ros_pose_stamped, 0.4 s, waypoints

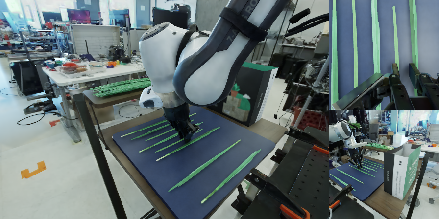R 587 97 30, -1 -38 -92, -100 1 1, 23. Camera 290 437 361, 68 -57 -46, -62 -78 4
pose: {position: {x: 0.5875, y: 0.0967, z: 0.0299}, orientation: {x: 0.692, y: -0.695, z: 0.133, w: 0.142}}
gripper: {position: 0.0231}

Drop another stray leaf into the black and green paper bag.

pose: {position: {x: 0.5938, y: 0.0667, z: 0.0549}, orientation: {x: 0.693, y: -0.696, z: 0.134, w: 0.135}}
gripper: {position: 0.0227}
